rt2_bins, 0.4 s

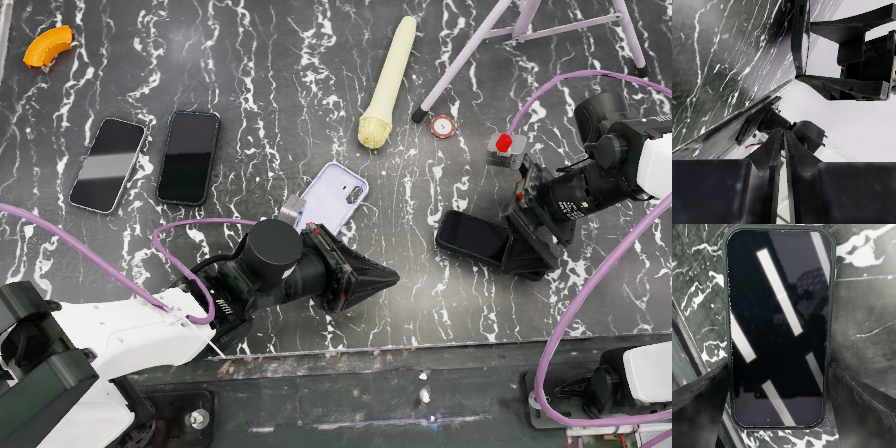R 205 -207 41, -6 65 -76, 80 -43 -43, 75. L 162 -30 80, 30 -83 -47, 48 -29 83, 2. Camera -5 35 798, 32 -1 -95, -5 -100 -1

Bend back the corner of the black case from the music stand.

0 127 128 123 127 129 128 157 141 114 116 129 127 128 251
